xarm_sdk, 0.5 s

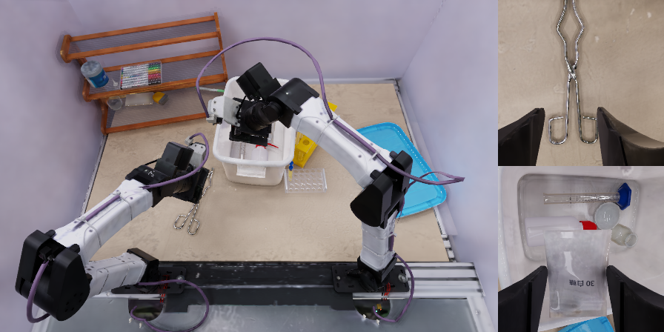R 346 12 239, 34 44 -83, 94 -7 34, 55. L 235 193 94, 47 -17 -87, -35 -94 0, 50. Camera -143 6 898, 50 2 -87, 0 -100 -2
right.set_servo_cartesian([346.0, 12.2, 238.8, 157.6, -25.8, 96.0])
right.set_gripper_position(531)
left.set_servo_cartesian([234.8, 192.7, 93.6, -179.8, -30.0, -20.7])
left.set_gripper_position(484)

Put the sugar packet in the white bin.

right.set_servo_cartesian([376.1, 15.1, 200.9, 159.2, -21.2, 112.0])
right.set_gripper_position(146)
left.set_servo_cartesian([254.0, 186.6, 64.0, -180.7, -32.7, -20.1])
left.set_gripper_position(483)
